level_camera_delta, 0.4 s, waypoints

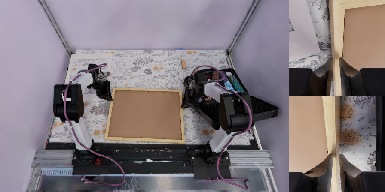R 213 926 472, -37 91 20, 92 38 -5, 14. L -232 921 525, 37 91 15, 93 -37 -6, 13. Camera 954, -2 86 50, 100 2 0

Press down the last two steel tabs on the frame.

R499505502501502500499 L500508501500500500499
